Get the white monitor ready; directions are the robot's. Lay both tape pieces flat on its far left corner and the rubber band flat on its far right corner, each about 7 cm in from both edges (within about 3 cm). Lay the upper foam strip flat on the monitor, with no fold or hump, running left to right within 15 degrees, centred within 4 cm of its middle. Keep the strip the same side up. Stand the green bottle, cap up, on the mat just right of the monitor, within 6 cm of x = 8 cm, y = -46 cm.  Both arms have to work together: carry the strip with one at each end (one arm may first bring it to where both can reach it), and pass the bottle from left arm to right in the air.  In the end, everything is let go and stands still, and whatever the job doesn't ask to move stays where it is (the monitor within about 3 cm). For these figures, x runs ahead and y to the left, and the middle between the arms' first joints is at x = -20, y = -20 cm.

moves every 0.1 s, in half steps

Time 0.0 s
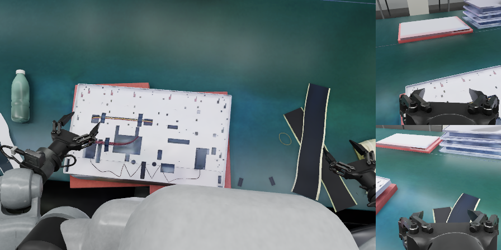C577 R617723285477558578596500528090e570702165 L423717307529556578593502464089e407679161

R499502504500496498500e508496499
R490504515499486490500e532488496
R479512527495470480500e564472493
R464522535492456473500e596456493
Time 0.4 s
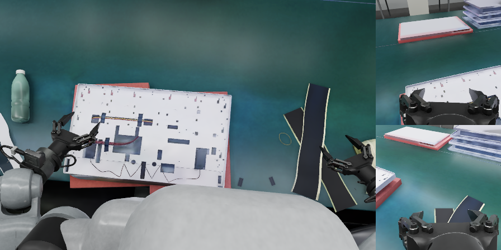C577 R614724288471561574591492541090e578699165 L423717307529556578593502464089e407679161

R450534537492442467500e619438498
R433548529489432465500e634420508
R423564512485424466500e644404523
R414580489484418468500e644390539
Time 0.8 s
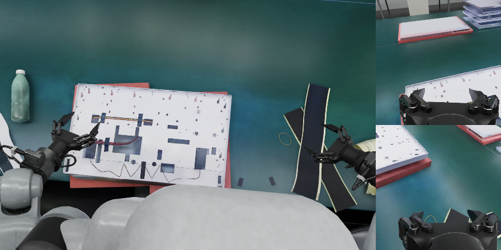C577 R600734293457573553557477579090e602684168 L423717307529556578593502464089e407679161

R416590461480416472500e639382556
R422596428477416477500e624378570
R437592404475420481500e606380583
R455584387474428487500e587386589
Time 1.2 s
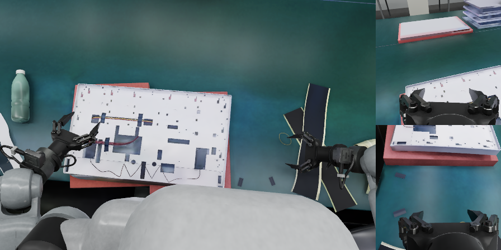C577 R585751280448584515502484599090e625662180 L423717307529556578593502464089e407679161

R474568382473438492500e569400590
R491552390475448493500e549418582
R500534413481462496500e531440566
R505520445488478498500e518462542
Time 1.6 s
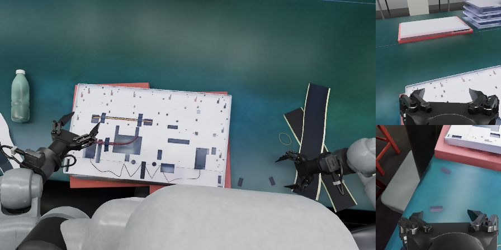C577 R583760261451586486471498596090e634647194 L423717307529556578593502464089e407679161

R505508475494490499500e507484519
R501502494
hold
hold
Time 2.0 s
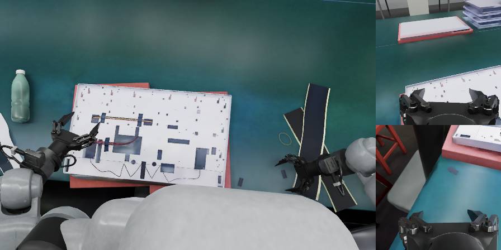C577 R583761259451586483468500595090e634646196 L423717307529556578593502464089e407679161

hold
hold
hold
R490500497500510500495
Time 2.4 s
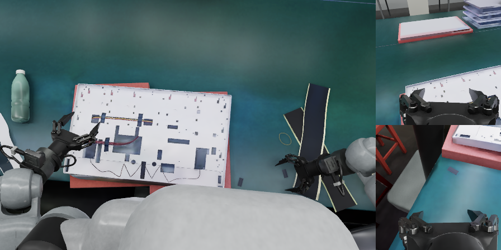C577 R583761259451586484469500595090e634646195 L423717307529556578593502464089e407679161

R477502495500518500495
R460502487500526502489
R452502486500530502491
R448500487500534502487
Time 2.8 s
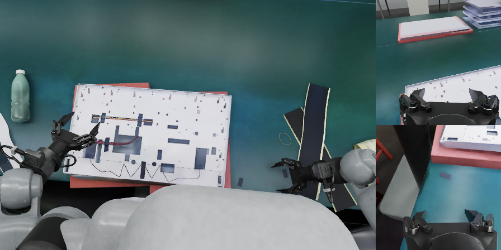C577 R576762258450586493487500599078e630651184 L423717307529556578593502464089e407679161

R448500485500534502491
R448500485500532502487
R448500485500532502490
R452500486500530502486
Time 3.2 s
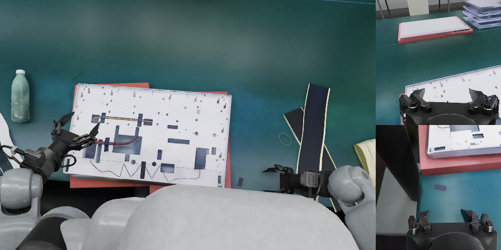C577 R567762256449586505510500599064e623655172 L423717307529556578593502464089e407679161

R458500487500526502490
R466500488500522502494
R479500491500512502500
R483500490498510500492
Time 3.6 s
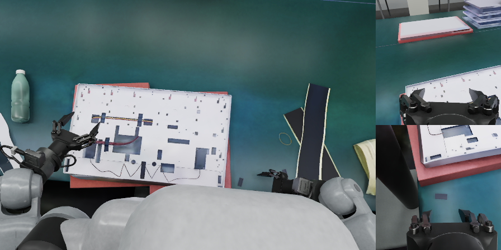C577 R562762255450586512523500597056e617657165 L423717307529556578593502464089e407679161

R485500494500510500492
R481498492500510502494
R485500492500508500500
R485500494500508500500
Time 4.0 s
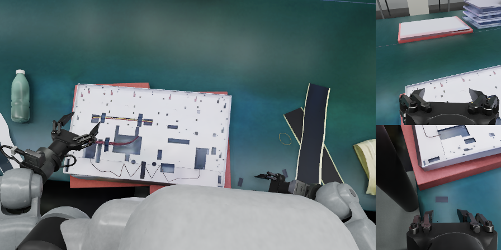C577 R559762254451586515529500596049e615657162 L423717307529556578593502464089e407679161

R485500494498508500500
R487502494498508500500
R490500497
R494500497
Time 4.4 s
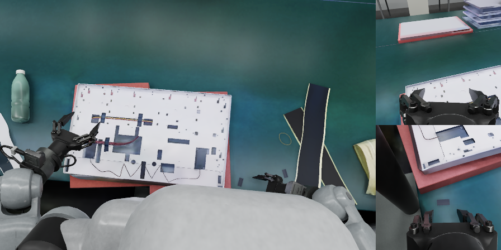C577 R557762254452586517533500594049e613658160 L423717307529556578593502464089e407679161

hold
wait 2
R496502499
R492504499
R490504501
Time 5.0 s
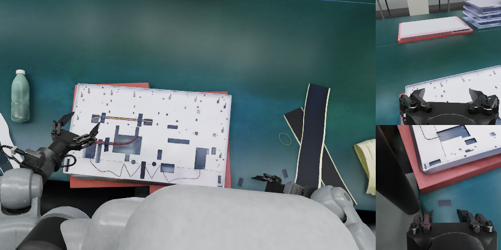C577 R556763253452586516533501594049e613658160 L423717307529556578593502464089e407679161

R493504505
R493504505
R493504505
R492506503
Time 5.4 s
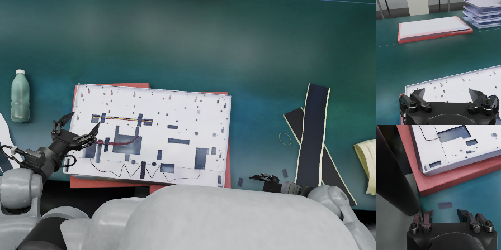C577 R555764254452586517533501594049e613659161 L423717307529556578593502464089e407679161

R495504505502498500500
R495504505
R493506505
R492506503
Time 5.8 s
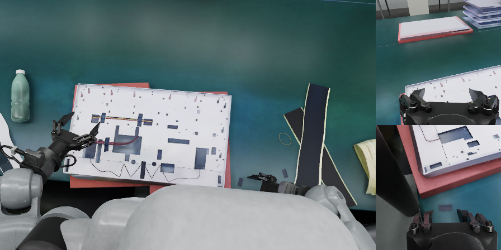C577 R553765254451586517533500595049e614660161 L423717307529556578593502464089e407679161

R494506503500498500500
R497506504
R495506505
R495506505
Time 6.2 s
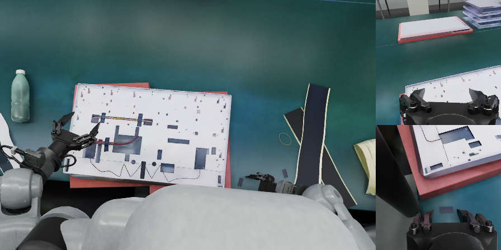C577 R551766255451586516532500595049e614661163 L423717307529556578593502464089e407679161

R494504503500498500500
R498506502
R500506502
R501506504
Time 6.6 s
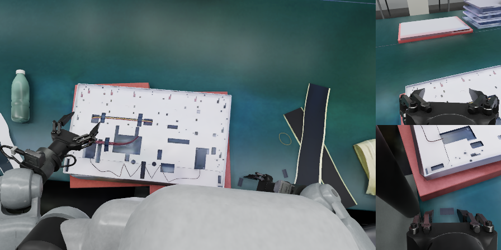C577 R550767255451586516531500595049e614662163 L423717307529556578593502464089e407679161

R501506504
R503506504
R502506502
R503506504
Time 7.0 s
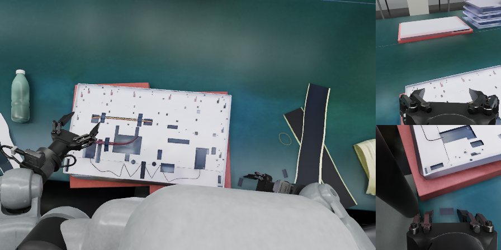C577 R550768255451586516531500595049e614663164 L423717307529556578593502464089e407679161

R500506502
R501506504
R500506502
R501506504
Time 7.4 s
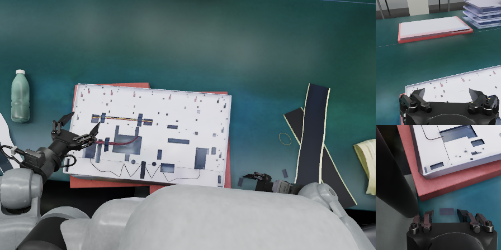C577 R550769255451586516531500595049e614663164 L423717307529556578593502464089e407679161

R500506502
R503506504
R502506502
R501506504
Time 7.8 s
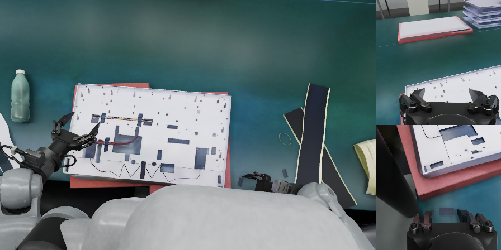C577 R550770255451586516531500595049e615664165 L423717307529556578593502464089e407679161

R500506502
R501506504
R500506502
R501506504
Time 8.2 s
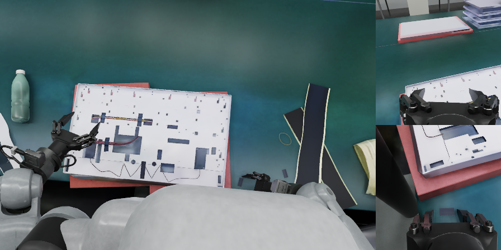C577 R550771255451586516531500595049e615665165 L423717307529556578593502464089e407679161

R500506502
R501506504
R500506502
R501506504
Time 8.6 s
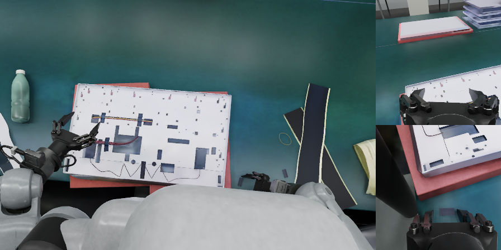C577 R549771255451586516531500595049e614665165 L423717307529556578593502464089e407679161

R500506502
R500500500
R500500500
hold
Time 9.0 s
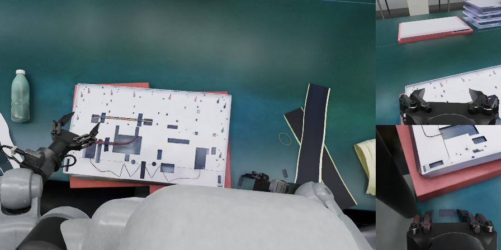C577 R549771256451586516531500595049e614666165 L423717307529556578593502464089e407679161

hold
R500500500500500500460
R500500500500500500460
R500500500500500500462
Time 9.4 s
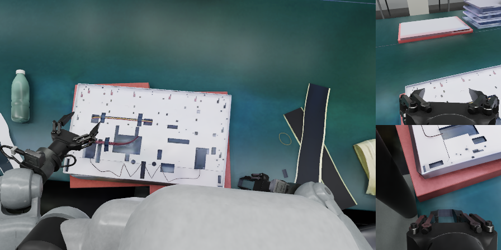C577 R549771256451586516531500595030e614666165 L423717307529556578593502464089e407679161

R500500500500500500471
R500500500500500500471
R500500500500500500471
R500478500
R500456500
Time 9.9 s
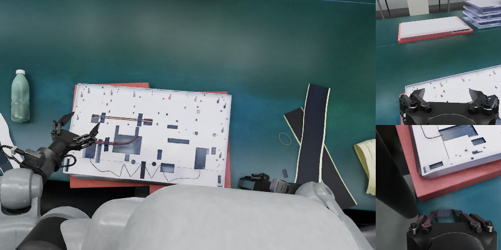C577 R549769256451586516531500595030e614665165 L423717307529556578593502464089e407679161

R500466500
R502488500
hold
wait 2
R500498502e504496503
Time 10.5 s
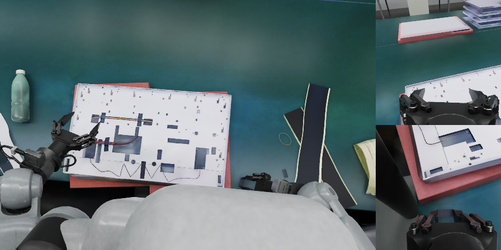C577 R549766256451586516531500595030e615663164 L423717307529556578593502464089e407679161

R503494508502498502490e512492511
R507488519e523482521
R514484528504500501490e535474536
R515480540506498501490e545464548
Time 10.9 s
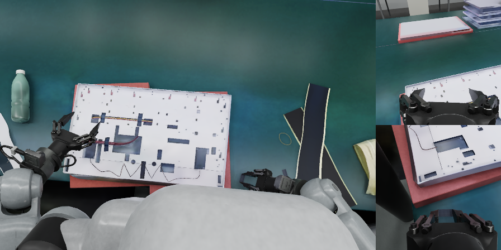C577 R549763260449584518531498595030e620659170 L423717307529556578593502464089e407679161

R516476546506498501490e553458564
R514468557506498501490e557450577
R509464563506496501490e557442591
R504460572506496501490e555436606
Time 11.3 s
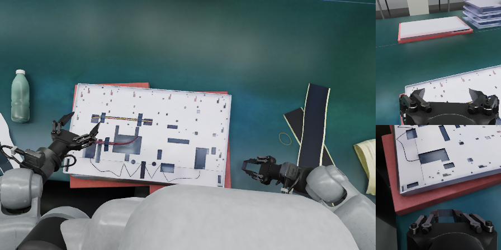C577 R550756272446581522532495595030e630649185 L423717307529556578593502464089e407679161

R496458579506498501490e548430619
R487456584506498501490e540426630
R477454586506498501490e529424639
R468454591504498501490e514422647
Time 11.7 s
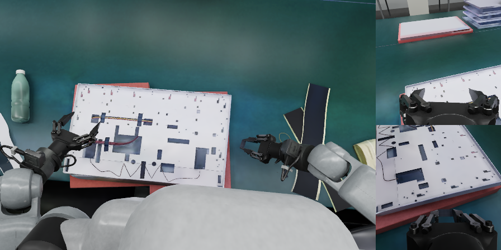C577 R547746290444579527534493594030e637635209 L423717307529556578593502464089e407679161

R449460586502500502490e499424658
R443464586502500500490e483424660
R430466582502500500490e467428658
R423472575502502498490e450434656
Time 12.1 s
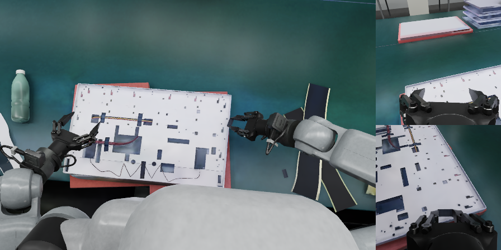C577 R535738307444577530538493592030e633622239 L423717307529556578593502464089e407679161

R414480564500502498490e435440650
R408488553497502496490e420446644
R407496541497504494490e409454635
R403502529497502494490e401462622
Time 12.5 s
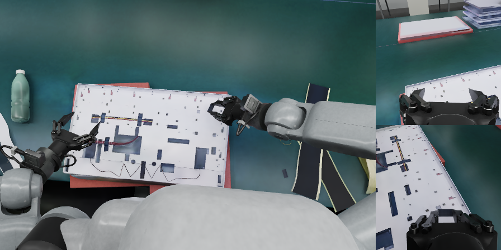C577 R518735318447579531544494590030e618612265 L423717307529556578593502464089e407679161

R407508516495502493490e398470609
R412512508495502493490e396476595
R419514497497502492490e398480580
R428518491497502492490e402486568
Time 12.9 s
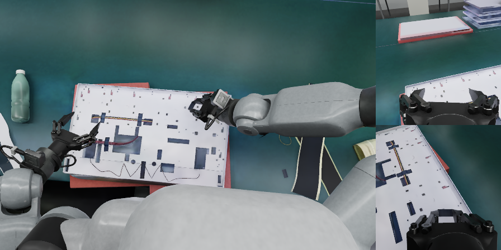C577 R502738320452582531548495588030e600607282 L423717307529556578593502464089e407679161

R438518486497502492490e410490554
R448518485497502492490e421494543
R457514484497500492490e436496533
R470510488e453498522
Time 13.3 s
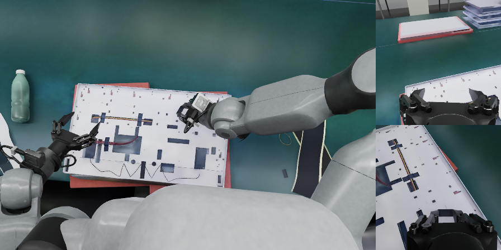C577 R493741317456585530549495587030e586606290 L423717307529556578593502464089e407679161

R483506494499500496490e471500512
R494504499e487500506
R496500503
R501500504
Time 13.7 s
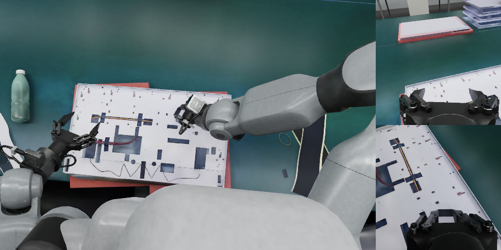C577 R491741316457585529549495587030e583606292 L423717307529556578593502464089e407679161

R501500504
R501500504
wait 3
R500504502 L509506507
R498508502 L520510511498498500500
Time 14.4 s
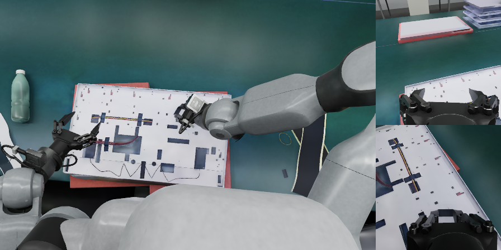C577 R491742317457586529549495587030e583606292 L424718307529556578593502464089e406680162

R497510504 L533516520496496501489
R495512505 L542516527498496500489e469512528
R495514507e509526505 L546516528498498500485e462510533
R495514505e511528505 L546522524496500501491
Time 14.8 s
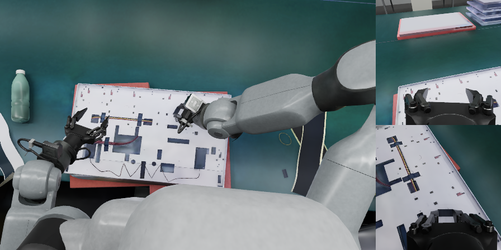C577 R490744318458586529549494587030e582609293 L431722312526558577594502467075e402683168

R495512507 L546520526496498499488
R495512507 L544520526496496499492
R495514507 L544520526498496500488e432494553
R495514505 L544524524496498501492
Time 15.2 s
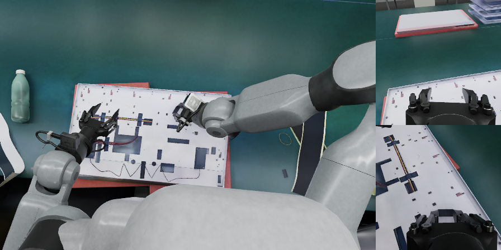C577 R490747319458586530549494587030e582613294 L439726318523560577596501471062e394685177

R494512503e506524503 L546524524496498501488
R494512503e510526503 L544522524496498501492e449506573
R496512503 L546524524496498501488e456508577
R499510504500502502490 L542522527496498501492
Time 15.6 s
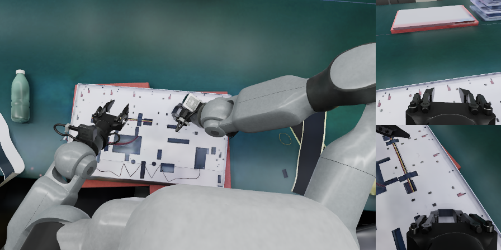C577 R489749320457585529549495587030e583616295 L447730323520562576596500474049e385687191

R500508502 L539520523496498501488
R502506500 L533516520498498500491e486516558
R502506502 L528514516498500500494
R502504502 L515508510
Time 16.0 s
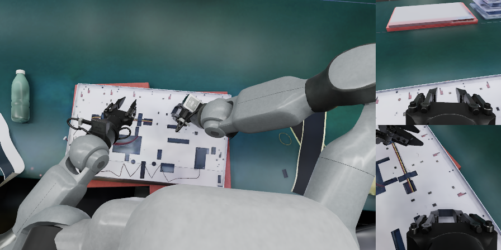C577 R488750320457585530549495587030e583617295 L453733326520563575597500475039e383691201

R502504502e512514498 L511508509498498500493e484496532
R502504500e512514498 L511508509498498500493e477490539
L513506508500500502495
L511506507
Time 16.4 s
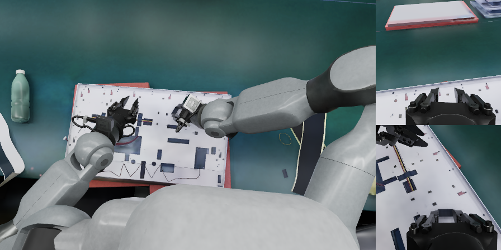C577 R489751320457585530549495587030e584619295 L455735328519564575597500476032e381690207

R500500502 L509506507e482490531
L507506507e473482540
R500502502 L507504505498500500500
L509506505
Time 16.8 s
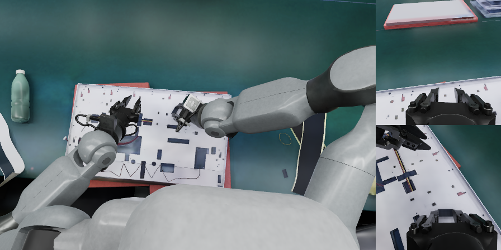C577 R489751320457585530549495587030e584619295 L456736329518564574597500476032e379689212

L505502505e480484531
R500502498500500500514e508510499 Le477480527
R500502500500500500511e508510499
R500502498500500500509
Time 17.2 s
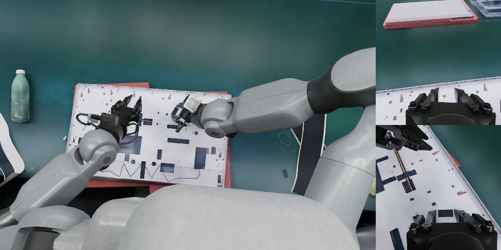C577 R489751320457585530550495587039e585620294 L457736329519565574597500476032e377687215

hold
hold
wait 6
R506482497 L504502497
R511466494 L507504495
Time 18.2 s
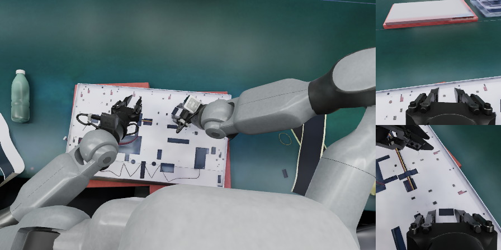C577 R489749319457585530549494587039e587619293 L457736329518565574597500476032e376687216

R531460492500496500500 L513504494498504502500e484482528
R551462487500492500500 L517504492e477476539
R571480484500492500500 L517502494500506502500
R575492486500492500500 L523504489498506500500
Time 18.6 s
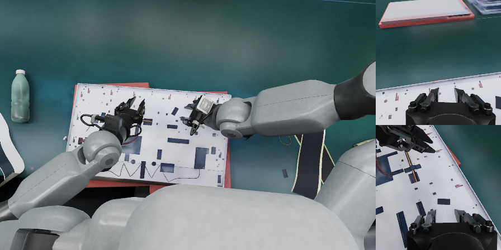C577 R498744315455585527543495590039e595612287 L460737327519566573596501473032e374684221

R578500483500492500500 L519502491498506500500e490486530
R577498486500490500500 L519502491498504500500e487482536
R578500483498490500500 L517502492498504502500
R577498486498492500500 L521504489498506502500
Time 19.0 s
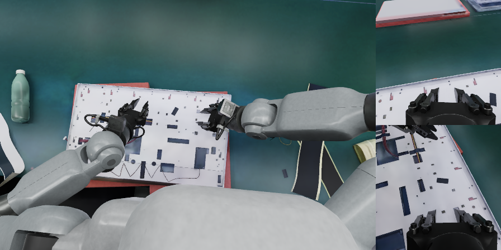C577 R512744311452585522535496594039e605608279 L463738326521567571596501471032e372682226

R577500486500492498500 L521504489498506500500e495492525
R577498484500490500500 L521504489498506500500e492488531
R577498484500490500500 L517502492498506502500
R579500487500492500500 L519504489
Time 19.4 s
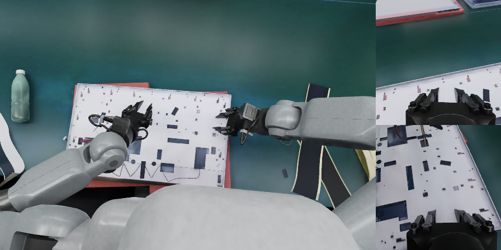C577 R526744306451585517526496596039e612605270 L466739324523568570595502468032e371681230

R577502486500492500500 L521504491498504500500
R577504486500492498500 L521504489496506501500e498492531
R574506482500492498505 L519502491498506500500e495486537
R572506480500490500505 L517502494498506502500
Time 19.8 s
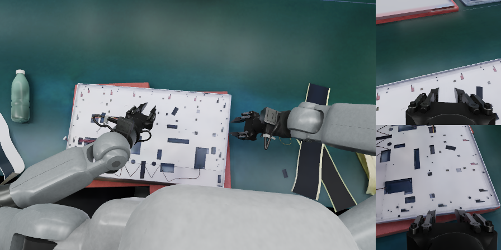C577 R540745301450585512518497598042e618602262 L470740322524569568593502464032e372681234

R573510476498490500500 L519504489
R574512478500492498500 L521504491498504500500
R571514474500490498500 L521504489498506502500e500494528
R568514469498490500500 L519504491498506502500e499490534
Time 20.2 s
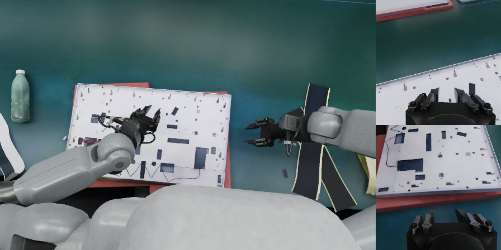C577 R553748295449586507509498600044e621602255 L474741321526571566592502462032e373682237

R568518469500490500500 L517502494
R566520469500490498500e532522453 L517504492498504500500
R564522465498490498500e535528447 L521506489496506501500e503498522
R558522468500492502500 L519506489496506501500e502494528
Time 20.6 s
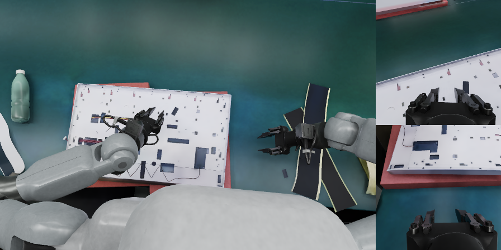C577 R565752288449586502500498600044e626605248 L477742319527572564591502459032e373681241

R560524464500492500500 L517504492498504502500
R561524461498492498500 L517504492498504502500
R561524461498490500500e526530450 L521504489498506500500e505498524
R561526461500490500500e530536441 L519504491498506500500e502492528
